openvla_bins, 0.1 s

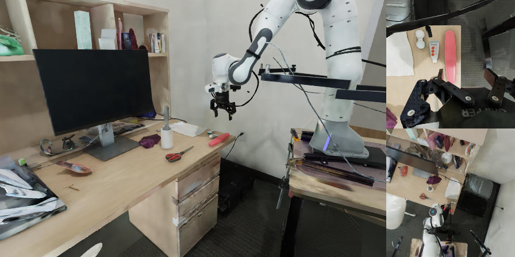R 170 -57 1183, 11 87 48, 77 23 -59, 88. Camera 521, 0 -93 -36

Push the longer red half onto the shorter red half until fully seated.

128 128 128 128 128 128 255
